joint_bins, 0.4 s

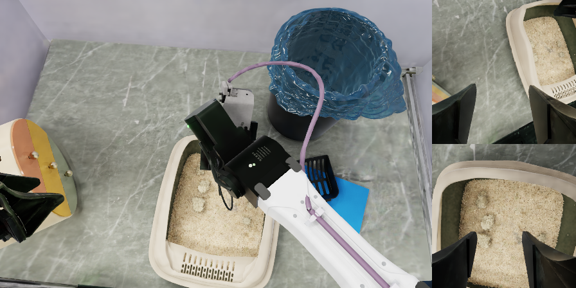R joints 44 112 103 -53 17 38, 349 -7 172, 53 10 -84, 6 -99 -8, 54. L joints 24 55 73 -65 46 20, 227 280 308, 73 -47 -50, -38 -88 27, 59. Camera 156 -5 770, 34 3 -94, 8 -100 0

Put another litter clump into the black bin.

138 142 121 131 124 153 163 128 128 128 128 128 128 177
